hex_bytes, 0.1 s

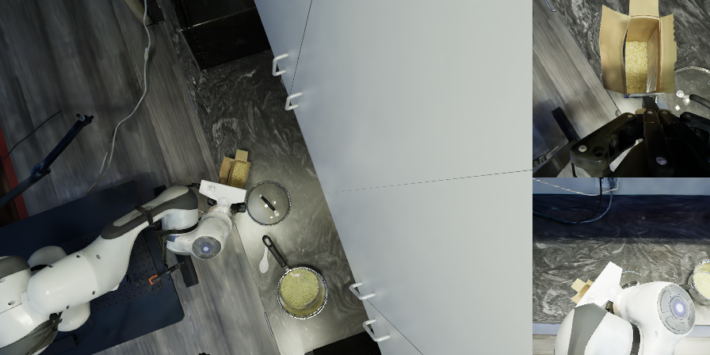R -117 1246 16, 9 91 40, 98 0 -22, 0. Camera 1404, 0 100 6, 100 0 0

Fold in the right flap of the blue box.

85C7FD8437FC72F7FEFFE
